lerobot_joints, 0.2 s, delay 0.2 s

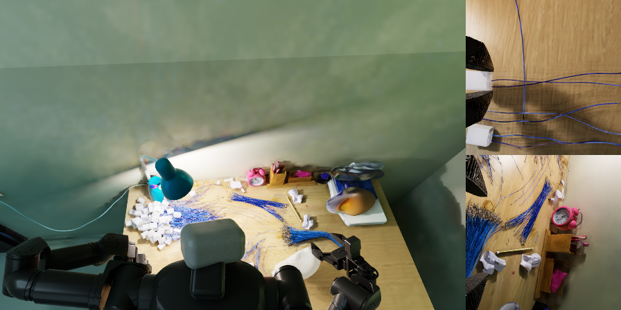R joints 32 -9 -59 -139 -2 44 78, 271 -437 221, 74 34 -58, 40 -92 -2, 92. L joints 14 98 -34 -134 -48 -18 -48, 146 322 43, -9 -3 -100, -18 98 -1, 24. Camera -106 -42 1388, 56 -1 -83, 1 -100 3
{"right_j1.pos": 31.6, "right_j2.pos": -8.6, "right_j3.pos": -58.8, "right_j4.pos": -138.5, "right_j5.pos": -2.4, "right_j6.pos": 43.6, "right_j7.pos": 78.3, "right_grip.pos": 100, "left_j1.pos": 13.9, "left_j2.pos": 97.7, "left_j3.pos": -34.3, "left_j4.pos": -133.9, "left_j5.pos": -47.8, "left_j6.pos": -18.2, "left_j7.pos": -47.9, "left_grip.pos": 26}

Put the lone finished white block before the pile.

{"right_j1.pos": 31.6, "right_j2.pos": -8.6, "right_j3.pos": -58.8, "right_j4.pos": -138.5, "right_j5.pos": -2.4, "right_j6.pos": 43.6, "right_j7.pos": 78.3, "right_grip.pos": 100, "left_j1.pos": 15.5, "left_j2.pos": 95.7, "left_j3.pos": -33.3, "left_j4.pos": -131.6, "left_j5.pos": -56.2, "left_j6.pos": -25.6, "left_j7.pos": -45.7, "left_grip.pos": 0}
